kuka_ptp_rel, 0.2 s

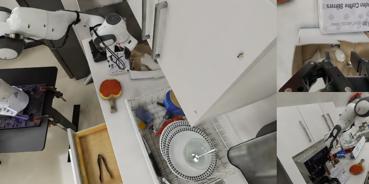R joints 8 39 8 -87 -1 138 10, 732 213 166, 17 14 -98, -6 99 13, 43. Camera 739 -510 1071, 3 45 -89, 100 -8 -1

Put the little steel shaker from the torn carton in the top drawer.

PTP_REL {A1 -0.14, A2 -0.25, A3 0.10, A4 -0.47, A5 0.05, A6 0.37, A7 -0.19}
GRIP(43.8)
